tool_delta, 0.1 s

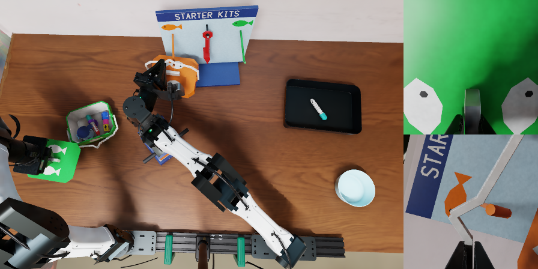R -125 664 386, 35 -5 94, 27 96 -5, 4. L -469 745 113, -1 100 1, 16 -1 99, 9. Camera 874, 0 97 25, 100 0 0

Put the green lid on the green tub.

R499507507500500502496 L487540499502500479491
